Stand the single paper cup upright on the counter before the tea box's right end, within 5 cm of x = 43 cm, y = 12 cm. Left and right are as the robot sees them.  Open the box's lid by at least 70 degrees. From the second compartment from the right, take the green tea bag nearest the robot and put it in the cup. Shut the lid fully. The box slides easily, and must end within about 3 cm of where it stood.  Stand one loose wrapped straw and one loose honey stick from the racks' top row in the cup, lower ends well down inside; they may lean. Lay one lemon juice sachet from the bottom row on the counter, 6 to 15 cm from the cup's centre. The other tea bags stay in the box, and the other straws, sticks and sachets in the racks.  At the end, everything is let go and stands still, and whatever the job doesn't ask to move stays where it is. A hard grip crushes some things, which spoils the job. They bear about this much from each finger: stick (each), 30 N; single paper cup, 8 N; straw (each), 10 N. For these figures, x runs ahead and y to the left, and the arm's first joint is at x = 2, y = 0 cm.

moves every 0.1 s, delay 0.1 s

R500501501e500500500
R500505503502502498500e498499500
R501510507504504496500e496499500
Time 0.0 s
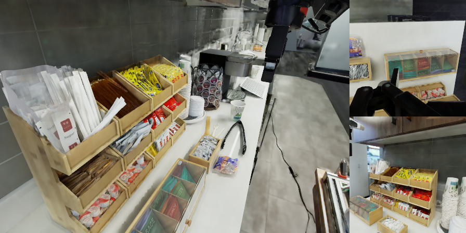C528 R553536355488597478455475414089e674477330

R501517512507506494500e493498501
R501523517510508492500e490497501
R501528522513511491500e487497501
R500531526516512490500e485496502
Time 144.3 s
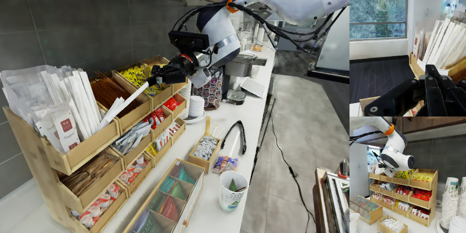C528 R484542377437512423422500563002e617487365

R540511490505497496498
R543512491505497496498
R549513491506497495498
R540510493504498496498
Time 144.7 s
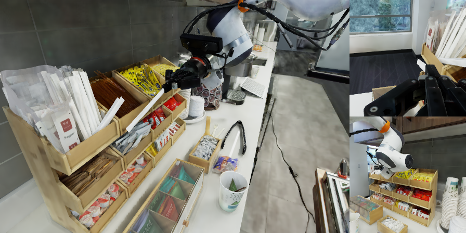C528 R495546374440517422421500561002e623483362

R541510493505498497498
R543511492505497496498
R548513491506496496498
R539510494505497497498
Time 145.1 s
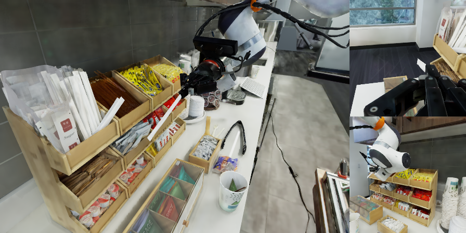C528 R506549372442522422420500560002e630480358

R540510494505497496498
R542512494506497495498
R547514494507497495498
R538510496506497496498
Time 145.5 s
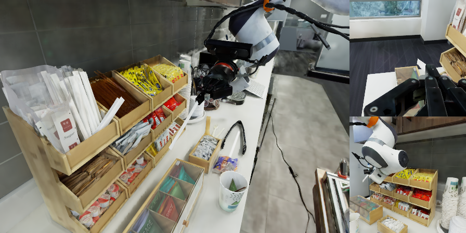C528 R518552370445528421418500558002e636477354

R539512498509497495498
R541515500512497493498
R543518502514497491498
R544521507518497489498
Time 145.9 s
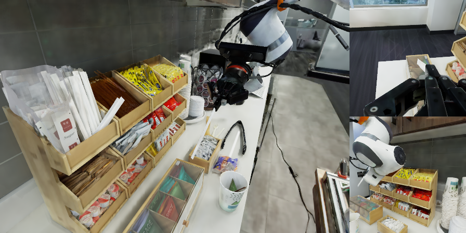C528 R530556368449536422416500554002e642475350

R542524511521497488498
R530519511517499490498
R525518512517500489498
R522518513517500489498
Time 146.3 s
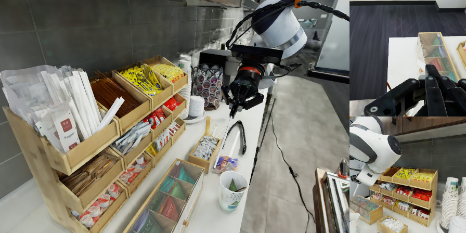C528 R542562369457552426414499550002e649474344

R521518513517500489498
R514512511513501492498
R511510511512501492498
R510510512511501493498
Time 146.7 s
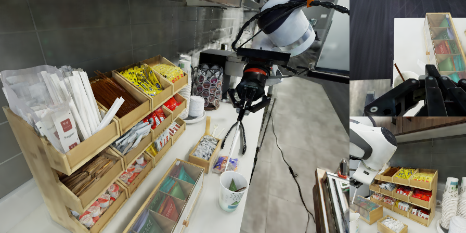C528 R548567371462564433412500548002e653474340

R509510512511501493498
R508509512510501494498
R507508512509501494498
R506507512509501494498
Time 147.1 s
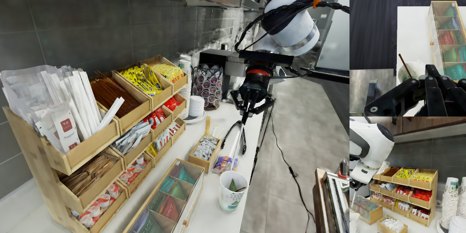C528 R551569371466570437412500547002e654474338

R506507512509502494498
R505506512509502495498
R503504511508502496498
R500502510506502497498
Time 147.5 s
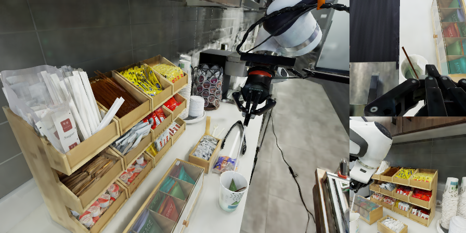C528 R554571372469574440411501546002e655474337

R499501510505502497498
R498501510505502497498
R498501510505502497498
R497500508504502498498
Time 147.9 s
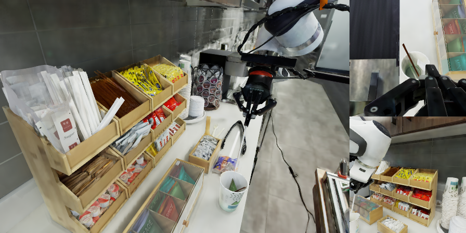C528 R554572373470575442412501547002e656474336

R497499505
R498498503
R498498502
R499499502
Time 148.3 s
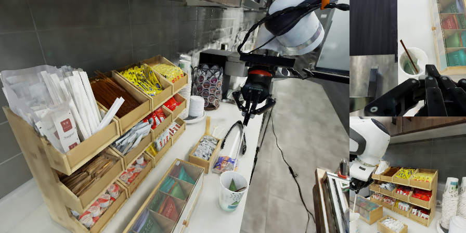C528 R554572374470578445412500548002e656474335

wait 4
R497514497
R495528495
R494542493
R493550490
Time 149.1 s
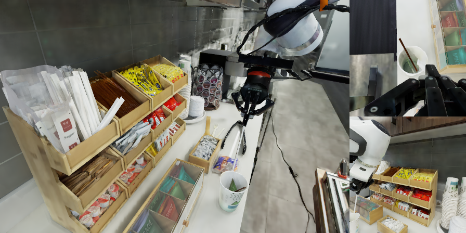C528 R553574375470578446413501549002e655474336

R493538491
R493535491498499502498
R492531491499499503498
R492530491499499503498
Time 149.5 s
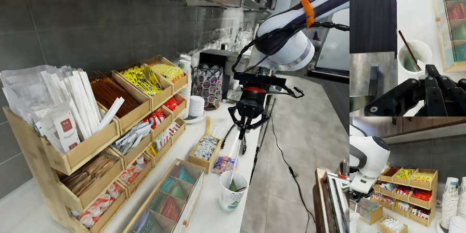C528 R552586373472579445413502549002e650474340

R493523491499499503498
R494520492499499503498
R494518493
R495517493
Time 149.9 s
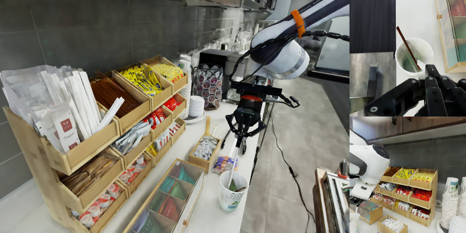C528 R551592372472578445412502548002e646474343

R496517493
R496516493
R496516493
R496515493
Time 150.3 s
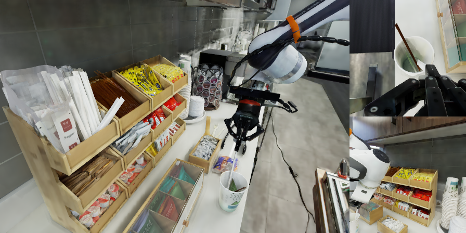C528 R551595372471578444412502548002e644475344

R496515493
R497512493
R497509493
R497506494
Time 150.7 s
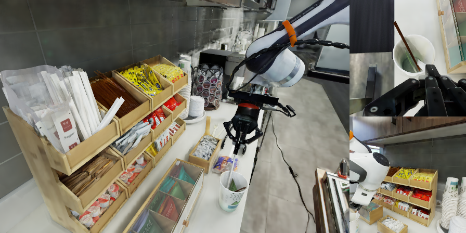C528 R550598372471578444412502548002e643475346

R498505494
R498505495
R498505495
R499504495
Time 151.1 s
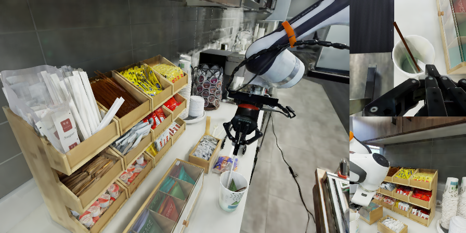C528 R550598371471578444412502548002e643475346

R500503497
hold
hold
hold
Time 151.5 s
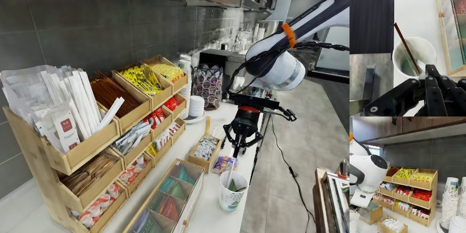C528 R550600370470577444412500548002e643475346

hold
hold
hold
hold
R499500500500500500518
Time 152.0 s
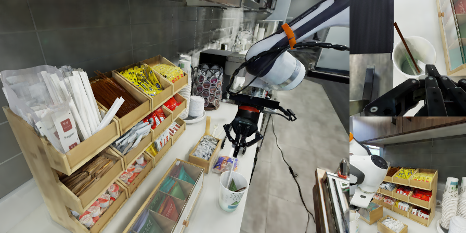C528 R550599370470577444412500548002e643475346

R500500500500500500518
R500500500500500500515
R500500500500500500506
hold
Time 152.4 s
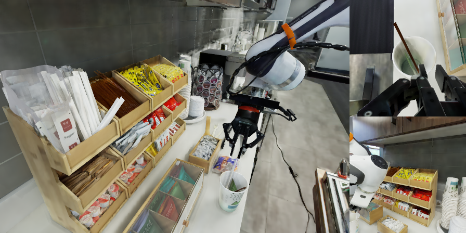C528 R550599370470577444412500548020e643475346

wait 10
R503486507
R507473514
R511460520
R516450523
R515459517499500498480
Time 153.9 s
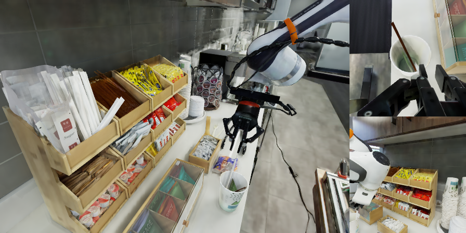C528 R550595374468577445412498548020e644475345

R513472509499500497480
R511485502499500496483
R510493499499500496493
R509495499499500496500
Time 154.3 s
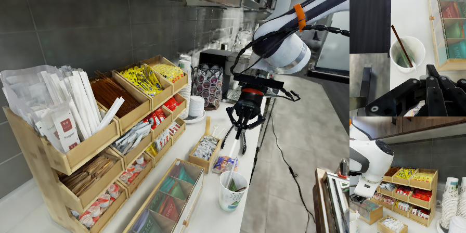C528 R551587377467577445413497548000e648474343

R509495499499499496500
R507495500
R504495500
R501496500
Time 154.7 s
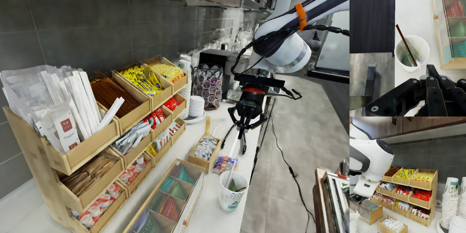C528 R553587377470577444412500548000e649474342

hold
hold
hold
hold
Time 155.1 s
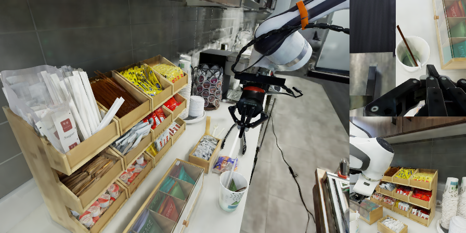C528 R554586377470577444412501548000e649474342

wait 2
R500502501e499500501
R502503502501498500500e499500501
R504506504503496500500e498500502
R506509506505493499500e497500503
R507513508508489499500e495500505
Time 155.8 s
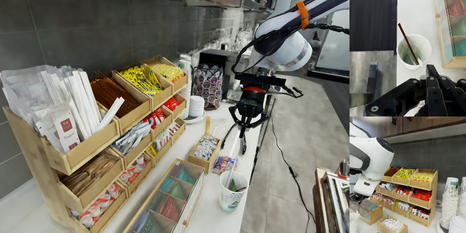C528 R555586377472579445411501546000e649474342

R508516511510486499500e493501506
R508519514512483499500e491501508
R507522518514480499500e488501511
R507524522515477499500e486502513
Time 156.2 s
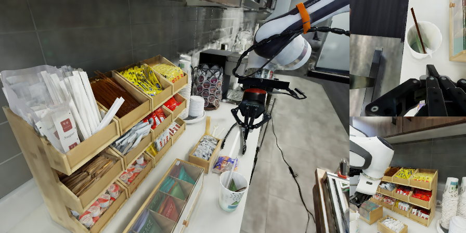C528 R560589380482584449406501534000e648474342

R506525525516474498500e484502514
R504525528517471498500e482503515
R502525531517468498500e481503516
R500524533517465498500e480503516
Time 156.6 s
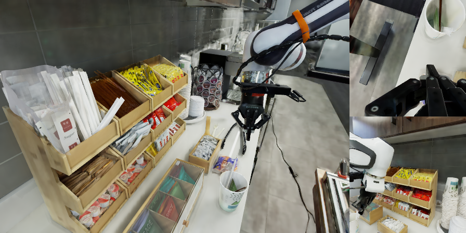C528 R565595387498592461400502510000e646474344

R498522536518463497500e480504516
R494520538518460497500e479504516
R490518540517457496500e478505516
R485515541516455495500e477506516
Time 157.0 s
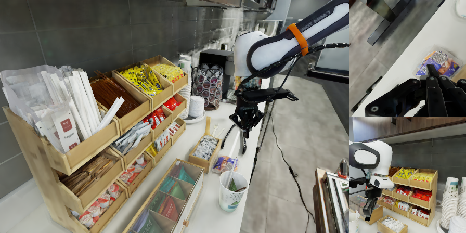C528 R568600398514597482404510475000e642475347

R480513542516453494500e476506517
R474511541515451493500e476507516
R468510540514449492500e476507516
R462508537513448491500e475508515
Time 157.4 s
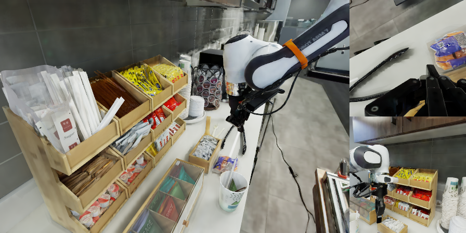C528 R567601412525596510426526438000e637476350

R456507534513447490500e475509514
R450506529512446489500e475509513
R446505525512445487500e474510513
R442505520511445486500e474510512
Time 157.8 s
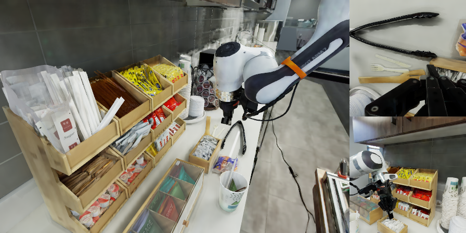C528 R557601424524589540469546417000e632478353

R438505514511445484500e474511511
R435506508511445483500e474512511
R433508501511445482500e473512510
R433510494511446481500e474513509
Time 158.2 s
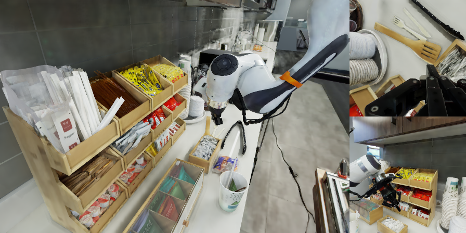C528 R543599431510577563522560423000e626480356

R433512487511447480500e474513508
R434514481512448479500e474513508
R435516475512449479500e474514507
R438518469512451479500e475514506
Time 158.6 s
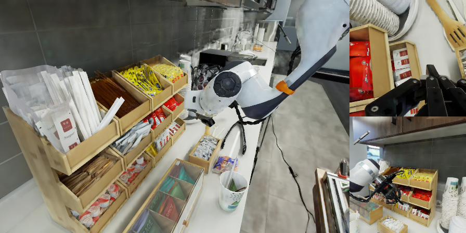C528 R525598431489566574566561456000e620483357

R441520465512452478500e476514505
R445522461512454478500e477514505
R450523458512456479500e477514504
R454525457511458479500e478513503
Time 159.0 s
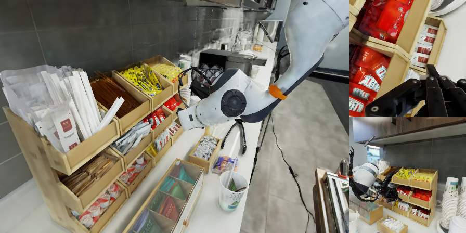C528 R510600425467557575587549501000e615486359

R459527456511460480500e479513503
R464527456511462481500e480513502
R469528456511464482500e481513502
R473528457510467482500e482512501
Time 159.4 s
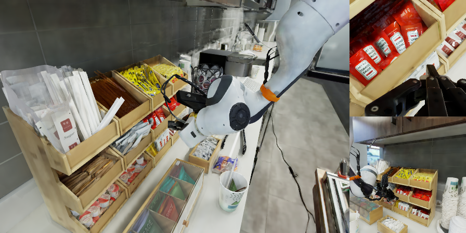C528 R499603416450553568586530540000e611488359

R478528458509470483500e483512501
R481527460508472484500e484511500
R484527462507475486500e485510500
R488526466506478487500e487509500
